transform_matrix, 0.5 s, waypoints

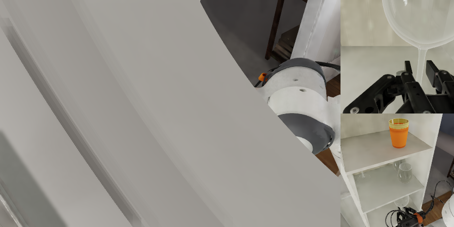R 608 109 -183, 96 -24 -16, -25 -97 1, 27. Camera 76 670 931, 39 -50 -77, -78 -62 0
matrix: 0.154 -0.247 0.957 0.608 -0.033 -0.969 -0.244 0.109 0.988 0.006 -0.157 -0.183; gripper: 0.027

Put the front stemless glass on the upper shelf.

matrix: 0.138 -0.256 0.957 0.609 -0.034 -0.967 -0.253 0.106 0.990 0.002 -0.142 -0.178; gripper: 0.034
